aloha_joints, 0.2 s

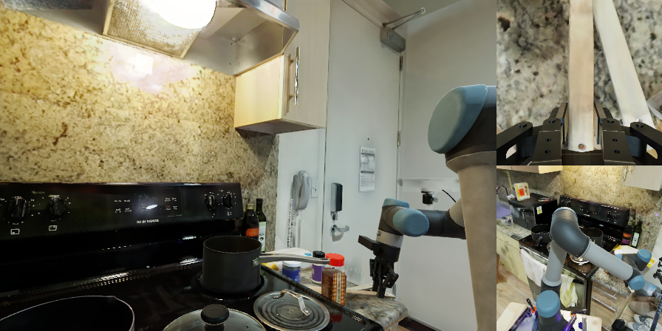R joints -228 -76 112 -124 -80 -103, 473 -261 21, 10 15 -98, 82 -57 0, 23. Camera 61 598 400, 80 -59 2, -59 -80 4
[-3.979, -1.320, 1.960, -2.169, -1.401, -1.800, 0.27]

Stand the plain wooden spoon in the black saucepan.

[-3.971, -1.360, 1.888, -2.058, -1.401, -1.792, 0.00]
